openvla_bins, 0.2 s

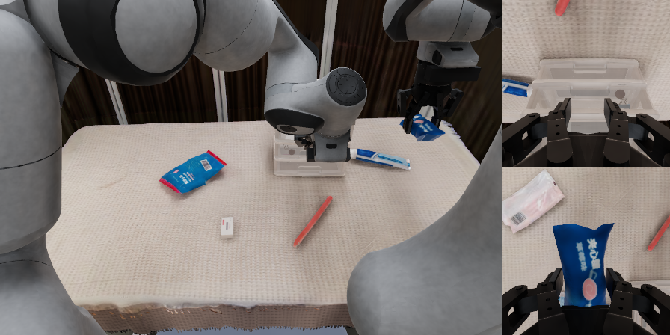R 401 -97 759, 3 85 52, -100 0 6, 48. L 174 -57 848, 5 24 97, -100 0 6, 40. Camera 675, -3 -75 -66

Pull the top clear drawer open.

128 128 128 128 128 128 25 129 128 130 128 128 127 119
